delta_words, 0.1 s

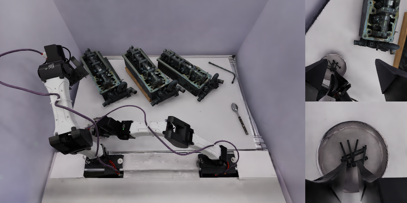R -305 900 325, -84 51 21, 10 -22 97, 21. L -368 652 483, -26 80 55, 75 -19 64, 86. Camera 963, 0 87 49, 100 1 0

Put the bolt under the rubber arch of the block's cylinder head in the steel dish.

R right 7 up 38 away 7 cw 1 open 1 L right 0 tipaway 0
